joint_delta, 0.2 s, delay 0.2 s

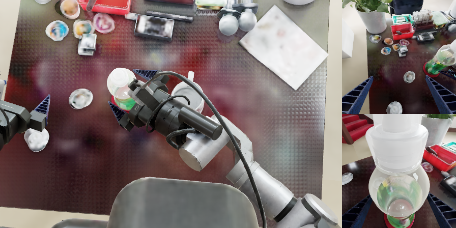R joints -26 -18 47 -89 -37 23 -107, 393 130 115, 49 78 -39, 85 -53 0, 101. L joints 26 37 27 -141 56 59 96, 336 327 248, 77 -20 -61, -25 -97 1, 103. Camera 134 -10 1159, 19 1 -98, 8 -100 0

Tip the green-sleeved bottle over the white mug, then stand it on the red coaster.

R553441482387510538516502
